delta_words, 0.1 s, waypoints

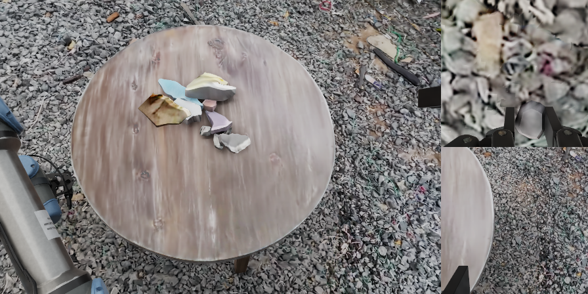R 392 554 369, -2 88 47, 100 1 3, 88. L -458 1373 458, 1 100 0, 23 0 -97, 24. Camera 1409, 5 89 45, 100 -6 0

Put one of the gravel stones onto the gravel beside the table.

L down 12 cw 1 close 24
